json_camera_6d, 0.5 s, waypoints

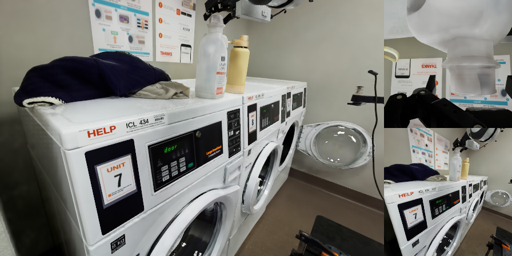R 83 -401 694, -49 15 86, -85 14 -51, 85. Camera 136, 6 -94 -34
{"arm": {"position": [0.083, -0.401, 0.694], "rotation": [0.198, 0.979, -0.056, -0.846, 0.142, -0.514], "gripper": 0.085}}

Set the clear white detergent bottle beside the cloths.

{"arm": {"position": [0.083, -0.401, 0.694], "rotation": [0.194, 0.979, -0.057, -0.847, 0.138, -0.514], "gripper": 0.045}}
